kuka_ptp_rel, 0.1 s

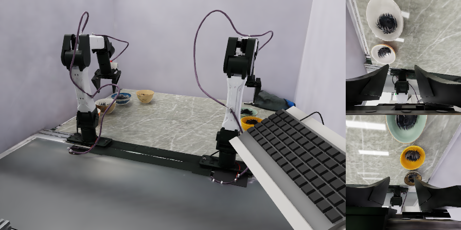R joints -4 98 92 -72 1 -8, 322 -329 178, 21 -2 -98, 8 -100 4, 77. L joints 11 82 74 -70 0 0, 249 354 168, 21 4 -98, 19 -98 0, 78. Camera -875 -388 592, 87 30 -40, 32 -95 0

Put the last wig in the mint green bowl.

R: PTP_REL {A1 -0.17, A2 -1.48, A3 -1.22, A4 0.09, A5 -0.10, A6 0.37}
R: GRIP(77.7)
